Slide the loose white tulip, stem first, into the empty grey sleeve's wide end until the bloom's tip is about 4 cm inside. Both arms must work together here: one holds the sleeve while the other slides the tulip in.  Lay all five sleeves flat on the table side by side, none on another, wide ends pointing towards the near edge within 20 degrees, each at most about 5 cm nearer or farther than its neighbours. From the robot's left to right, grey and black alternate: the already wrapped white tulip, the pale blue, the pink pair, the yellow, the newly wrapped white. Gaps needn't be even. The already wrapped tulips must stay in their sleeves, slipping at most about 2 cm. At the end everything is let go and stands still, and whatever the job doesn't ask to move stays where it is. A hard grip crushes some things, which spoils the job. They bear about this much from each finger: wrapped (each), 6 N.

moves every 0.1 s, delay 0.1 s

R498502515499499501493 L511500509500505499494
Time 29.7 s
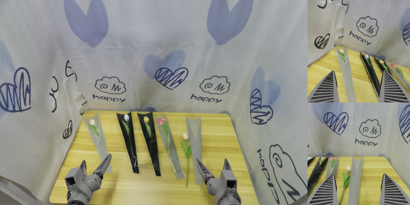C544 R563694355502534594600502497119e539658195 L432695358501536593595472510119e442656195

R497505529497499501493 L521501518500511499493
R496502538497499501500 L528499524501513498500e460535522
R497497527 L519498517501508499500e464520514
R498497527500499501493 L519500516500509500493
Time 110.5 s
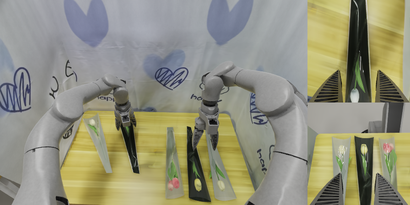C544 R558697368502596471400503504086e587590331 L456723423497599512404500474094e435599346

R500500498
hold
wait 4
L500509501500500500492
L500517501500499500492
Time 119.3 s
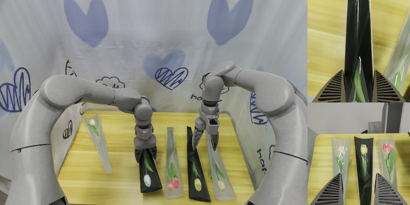C544 R557696368501596470400503504086e587590330 L488718367501599487599501512077e442576338

L506507498500512500500
L504510497499506499500e518502499
L503509497500503499500e519500498
L505505498500503500500
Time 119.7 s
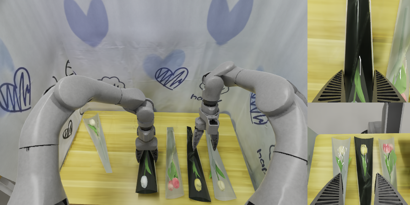C544 R557696368501596470400503504086e587590330 L489722367500599488600500500077e448577338

L504505497
L502506498500502500500
L502506498e511501499
L502506498499502500500e514501498
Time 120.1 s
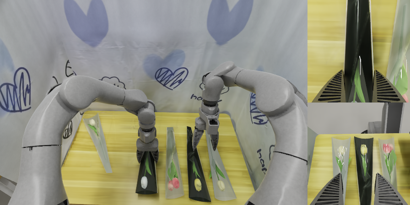C544 R557696368501596470400503504086e587590330 L489724367499599488600501498077e451578337

L504502498
L504500498
L503501497
L503500497
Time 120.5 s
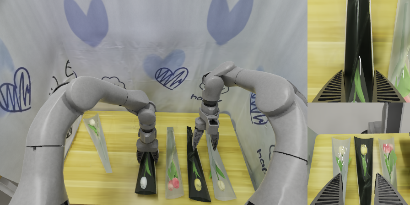C544 R557696368501596470400503504086e587590330 L489725367499599488600501496077e454578337

L502500498
hold
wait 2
L500507500
L500513500
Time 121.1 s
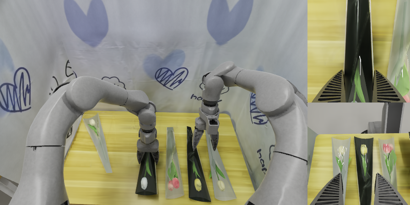C544 R557696368501596470400503504086e587590330 L490725366499599487600500497077e454579337

L499515501
L499512502
L498507502e511501498
L498506503e512500497
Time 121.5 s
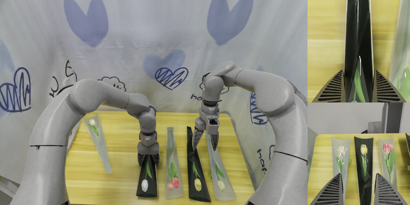C544 R557696368501596470400503504086e587590330 L490730365499599486600500497077e456581338

L501504502
L500505501
L499506501
L499506502e509502498
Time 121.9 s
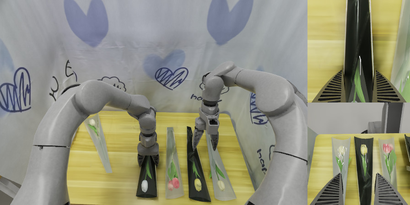C544 R557696368501596470400503504086e587590330 L490732365499599486600500497077e459582338

L499507503e510502498
L501503501
hold
hold
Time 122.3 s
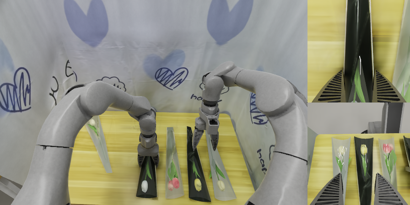C544 R557696368501596470400503504086e587590330 L490733366499599487600501496077e461583337

hold
hold
L499500500500500500511
L500500500500500500511
L500500500500500500507
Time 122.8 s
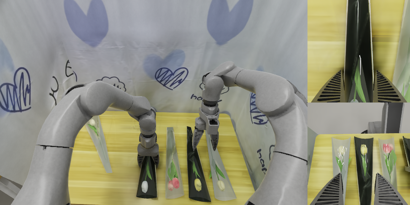C544 R557696368501596470400503504086e587590330 L490733366499599487600501496086e461583337

hold
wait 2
L495483503500499499500
L490465506
L478462513501496500500
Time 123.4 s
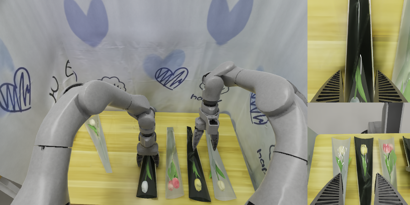C544 R557696368501596470400503504086e587590330 L489730366500599487600500497087e459581337

L470469517501494499500
L467481519501493499505
L468489519501494499505
L469493519501495500500
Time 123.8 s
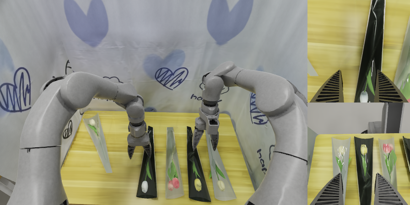C544 R557696368501596470400503504086e587590330 L476720374501599488600499506091e450575336

L469495519501495500500
L467497520501494500500e475505504
L468499519501494500500e473507504
L468500518502494500505
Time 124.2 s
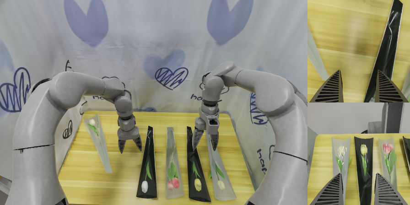C544 R557696368501596470400503504086e587590330 L464718381502599489599499514091e443576337

L467500519502495501505
L467499519502495501500
L467500519502495501500
L467500519502495502500e479509502
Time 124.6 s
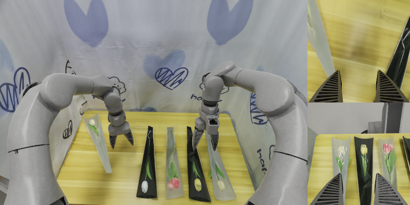C544 R557696368501596470400503504086e587590330 L452718389502600492598500521095e436579339

L468501519503495502500e479509502
L467502518503494501500
L465501520503494502500
L467500520503495502500
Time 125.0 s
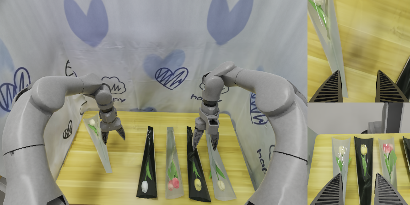C544 R557696368501596470400503504086e587590330 L440718397501600496596500528095e430582339

L467501519503495502500
L466502519504495502500
L467503519504496503500
L467504519504495503500
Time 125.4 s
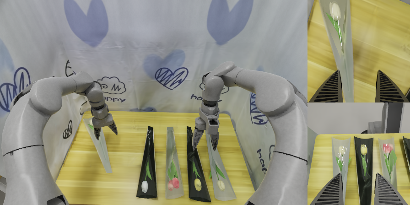C544 R557696368501596470400503504086e587590330 L428718405498600501594501535095e427586341

L467506520504495502500e491515503
L469507518503496502500
L480505510502497502500
L484505507502498502500
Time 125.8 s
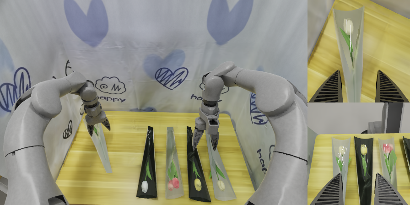C544 R557696368501596470400503504086e587590330 L418720412496600505592502540095e425590342

L483505509502498502500
L483504510502498501500
L486504507502498501500
L489503505
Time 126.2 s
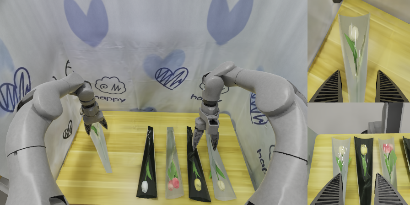C544 R557696368501596470400503504086e587590330 L413721415494600508591502542095e424593342

L489503505
L491502504501499501500
L494502503
L493501503
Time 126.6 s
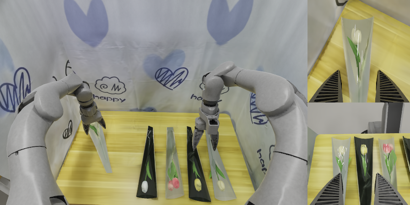C544 R557696368501596470400503504086e587590330 L411723417494599509590502544095e424595343

L492501504
L493502503501500501500
L496502502
L497500501
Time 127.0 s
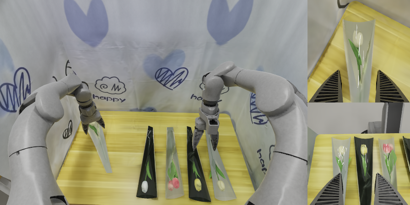C544 R557696368501596470400503504086e587590330 L409723418493599510590502544095e424596343

L497499501
L497499501
L497499501
L497500501
L498500501
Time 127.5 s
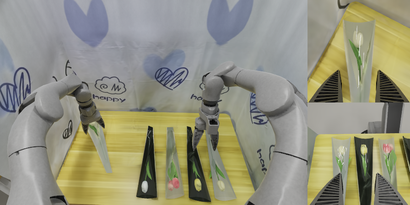C544 R557696368501596470400503504086e587590330 L409723418493599510590502544095e424596343

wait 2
L500509500500499501495
L500516500500499500495
L502516499
L502513500
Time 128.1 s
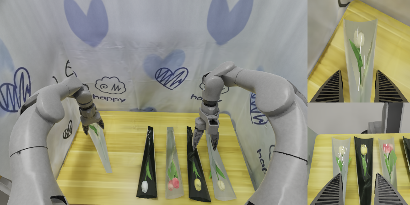C544 R557696368501596470400503504086e587590330 L408726419492599510589502545090e424598344

L502512500
L501511500
L502509501e508508503
L502505501e508506503
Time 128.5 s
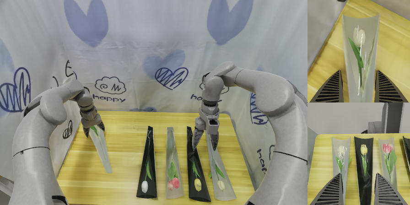C544 R557696368501596470400503504086e587590330 L407731418492599510589503545090e425601344

L505504502
L504504501
L503506500
L503506501
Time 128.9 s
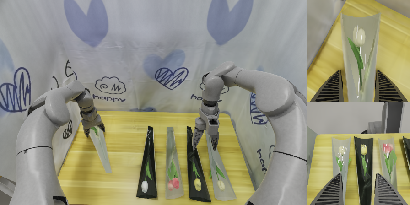C544 R557696368501596470400503504086e587590330 L408733418492599510589502545090e427603345

L502506501
L503504501
L503501501
L503500501
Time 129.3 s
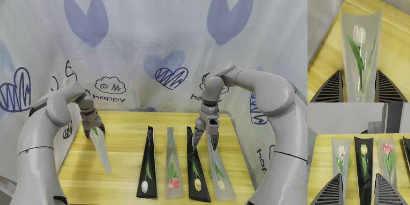C544 R557696368501596470400503504086e587590330 L408735418492599510589503545090e427604345

L503500501
L503500501
L503500501
L503500500
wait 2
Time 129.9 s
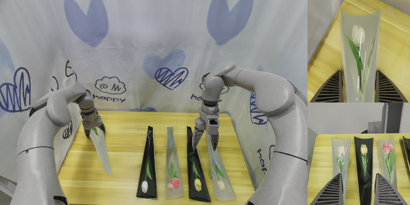C544 R557696368501596470400503504086e587590330 L408735418492599510589502545090e427604345

hold
hold
L500500501500500500490
L500500500500500500490
hold
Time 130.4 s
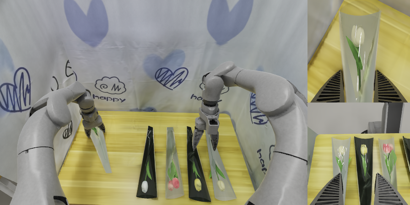C544 R557696368501596470400503504086e587590330 L408734419492599510589502545080e427604345

hold
hold
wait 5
L502479496
L505457492
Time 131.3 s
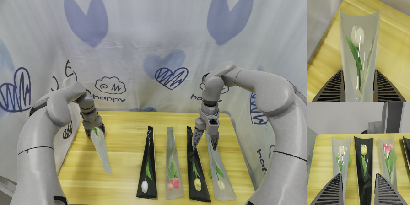C544 R557696368501596470400503504086e587590330 L409733417492599509590503544080e427600344

L515451498501497500500
L524458501502494500500
L531475502501493500500
L535486504501492500500e505485496
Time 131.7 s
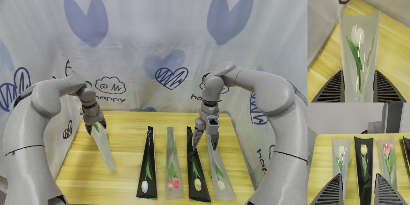C544 R557696368501596470400503504086e587590330 L417718415492599509586502551080e426587341

L533493503501493500500e505492498
L531497501500492500500
L534499502500491501500
L538500502500491501500
